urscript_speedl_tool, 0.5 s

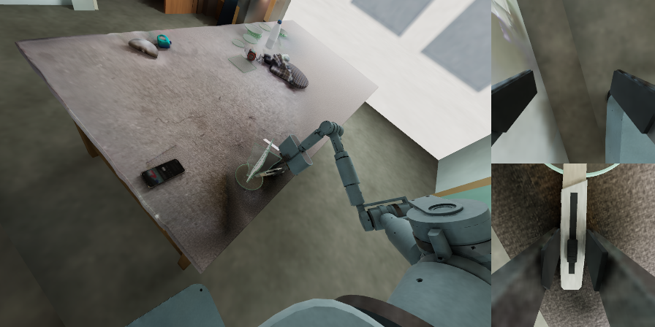R 403 703 511, -22 97 -9, -40 0 91, 27. L -407 968 -186, -19 95 26, 86 3 52, 88. Base. Head -37 60. Camera 719, 28 77 57, 94 -34 0

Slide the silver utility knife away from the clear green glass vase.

speedl(in_tool([-0.043, 0.030, -0.035, -0.04, -0.02, 0.23]), a=5) # right
rq_move(209) # right
speedl(in_tool([0.000, 0.000, 0.000, 0.00, 0.00, 0.00]), a=5) # left
rq_move(1) # left
set_base([0.000, 0.000, 0.000])
set_head([0.00, 0.00])
